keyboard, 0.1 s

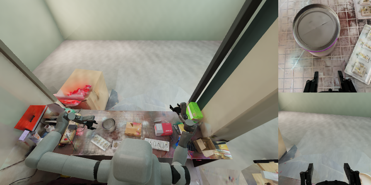R 342 920 607, -20 28 94, 98 1 21, 70. L -426 1008 434, 53 85 4, -3 6 -100, 43. Camera 1102, -1 76 65, 100 1 0

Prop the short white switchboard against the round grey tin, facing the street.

L> f8 s20 k1 e5 x1
